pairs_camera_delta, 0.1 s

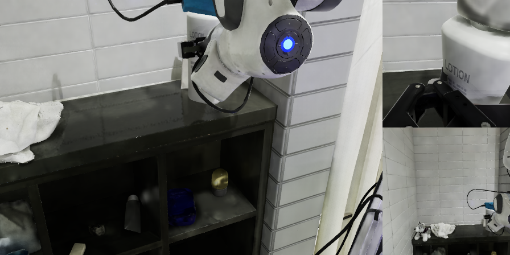R 28 -158 839, -26 -18 95, 96 -16 23, 66. Camera 441, 0 -86 -51

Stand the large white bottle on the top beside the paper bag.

position x=-21 y=-6 z=+33 rotation rx=-1.0 ry=-1.3 rz=+0.6 grip=-41
